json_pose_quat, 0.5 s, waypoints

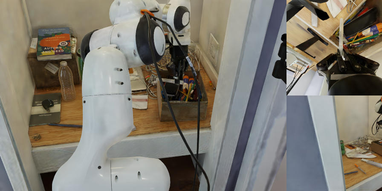R 612 -256 195, -24 -3 -97, 68 -72 -15, 16. Camera -445 -40 961, 78 -5 -62, -7 -100 0
{"arm": {"position": [0.612, -0.256, 0.195], "rotation": [0.035, -0.919, -0.373, 0.119], "gripper": 0.016}}

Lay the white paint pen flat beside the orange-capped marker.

{"arm": {"position": [0.607, -0.205, 0.198], "rotation": [0.053, -0.737, -0.671, 0.064], "gripper": 0.000}}
